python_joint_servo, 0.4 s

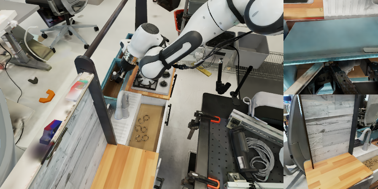R joints -41 65 27 -82 -31 165 -9, 770 -232 257, 45 3 -89, -6 100 0, 41. Camera 453 380 945, 19 -61 -77, -95 -30 0
arm.servo_j([-0.723, 1.130, 0.469, -1.426, -0.546, 2.882, -0.149])
arm.gripper.move(0.041)

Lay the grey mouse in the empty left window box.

arm.servo_j([-0.717, 1.087, 0.459, -1.460, -0.514, 2.897, -0.160])
arm.gripper.move(0.074)
